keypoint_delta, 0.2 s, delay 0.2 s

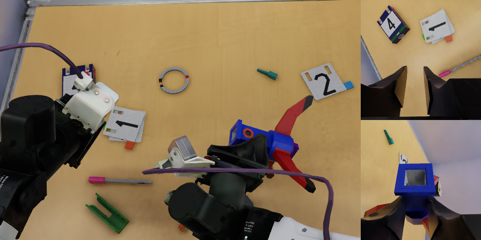R 60 685 279, 19 18 97, 37 -92 10, 31. L -253 662 311, 16 64 75, 77 39 -50, 28. Camera 854, -9 90 43, 99 10 0

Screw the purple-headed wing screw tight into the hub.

R458519546476457511498509497 L500500500503502498497498502
